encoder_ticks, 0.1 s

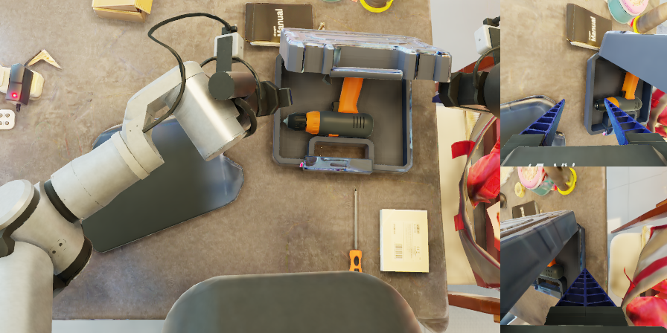R joints -33 -66 32 -78 -89 60 -79, 422 -348 87, 29 31 -90, -8 -93 -35, 0. L joints -52 22 -49 -83 40 68 28, 439 -37 72, 34 -32 -88, 0 -94 34, 81. Camera 162 -5 1007, 17 -1 -99, -5 -100 0
1670,1294,2411,1161,1032,2731,1153,0,1453,2299,1491,1102,2498,2818,2364,81

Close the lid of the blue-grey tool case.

1660,1273,2385,1187,988,2766,1119,0,1468,2328,1506,1063,2504,2858,2328,86
